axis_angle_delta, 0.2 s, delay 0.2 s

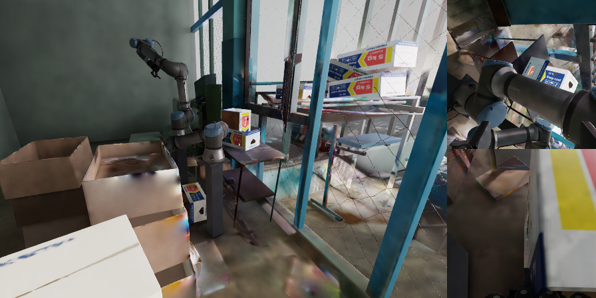R -55 148 163, 64 -11 -76, -16 -99 0, 5. L 5 593 1177, 47 -58 -66, 55 -40 74, 88. Camera -677 -1432 1173, 53 78 -34, 83 -56 0

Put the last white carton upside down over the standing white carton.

right position: 0.0 0.0 0.8; rotation: 0.42 -0.84 0.35 0.1; gripper: 0.0
left position: 0.0 0.0 0.0; rotation: -0.68 -0.63 -0.37 0.1
